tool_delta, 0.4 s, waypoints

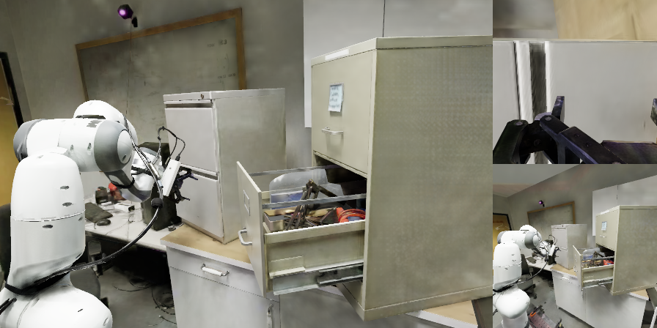R -247 379 1155, 66 53 53, -39 85 -37, 83. Camera 662, -1 24 97, 100 6 0

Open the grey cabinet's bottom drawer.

R491489509504497499500
